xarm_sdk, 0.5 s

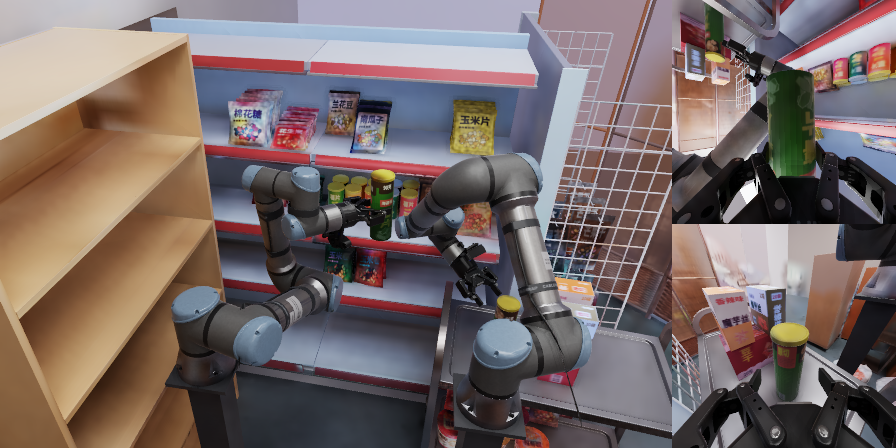R 458 -417 185, -64 -64 -43, -71 70 1, 87. L 452 -47 506, 68 -73 -11, 73 68 0, 68. Camera -843 -132 1272, 83 14 -54, 17 -99 0
right.set_servo_cartesian([458.0, -417.4, 185.1, 178.1, -64.4, -132.9])
right.set_gripper_position(846)
left.set_servo_cartesian([452.2, -46.9, 505.7, -178.2, 83.8, 135.0])
left.set_gripper_position(656)

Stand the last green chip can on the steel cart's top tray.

right.set_servo_cartesian([456.3, -409.5, 185.7, 176.0, -62.1, -132.4])
right.set_gripper_position(848)
left.set_servo_cartesian([450.3, -48.7, 507.1, -179.1, 83.9, 133.6])
left.set_gripper_position(263)
